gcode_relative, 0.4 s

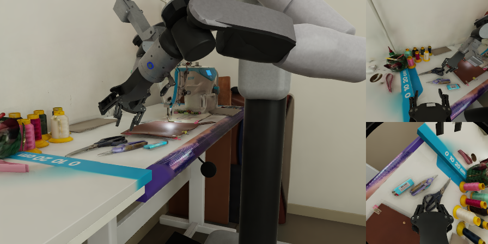R 355 252 56, 2 55 -84, 77 52 36, 33. L 257 424 135, 75 -32 -58, -38 -93 3, 70. Camera -122 987 224, 37 -91 -19, -93 -37 0

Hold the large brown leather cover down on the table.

T1 G91 G1 X26.8 Y-29.9 Z-9.4 A-6.1 B8.6 C-17.7 S33.0
